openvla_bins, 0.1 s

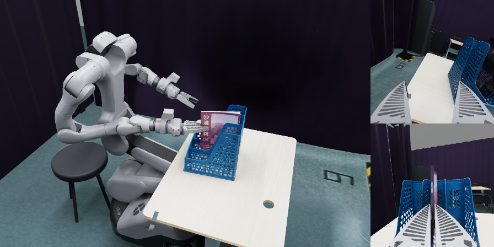R 92 21 1557, 100 4 -8, -9 60 -80, 7. L 54 -115 1833, 87 50 -2, -19 29 -94, 119. Camera 1102, 0 -83 -56

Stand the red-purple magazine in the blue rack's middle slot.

129 131 130 128 128 129 0 128 128 128 128 128 128 253
